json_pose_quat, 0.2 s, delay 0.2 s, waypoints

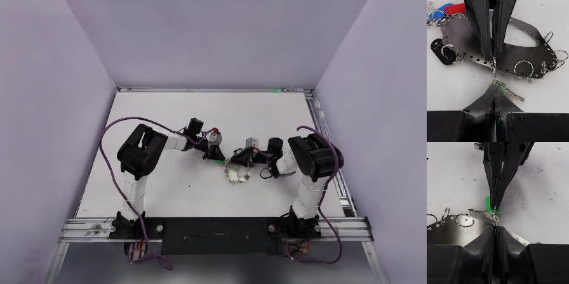R 289 -87 41, 14 98 -14, 99 -14 2, 2. L 298 -37 38, -27 -92 -28, -96 24 13, 2. Camera -110 11 854, 52 -1 -86, -1 -100 0
{"right": {"position": [0.289, -0.087, 0.041], "rotation": [0.424, -0.565, -0.500, -0.501], "gripper": 0.002}, "left": {"position": [0.298, -0.037, 0.038], "rotation": [0.503, 0.524, -0.606, 0.325], "gripper": 0.002}}

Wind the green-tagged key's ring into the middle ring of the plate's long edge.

{"right": {"position": [0.287, -0.087, 0.040], "rotation": [0.432, -0.567, -0.494, -0.498], "gripper": 0.000}, "left": {"position": [0.297, -0.037, 0.038], "rotation": [0.503, 0.526, -0.604, 0.324], "gripper": 0.000}}
